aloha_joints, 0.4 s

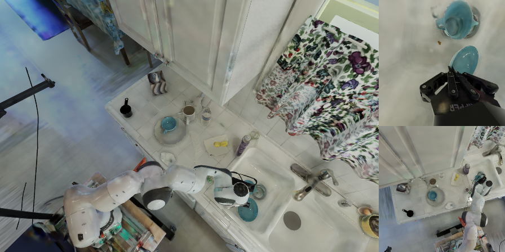R joints -26 68 -26 -73 28 144 111, 528 -560 110, 2 -20 -98, 23 -95 20, 2. Camera 240 -392 1438, 36 28 -89, 61 -79 0
[-0.447, 1.183, -0.454, -1.271, 0.490, 2.519, 1.943, 0.03]

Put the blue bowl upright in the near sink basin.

[-0.466, 1.195, -0.444, -1.258, 0.509, 2.552, 1.936, 0.00]
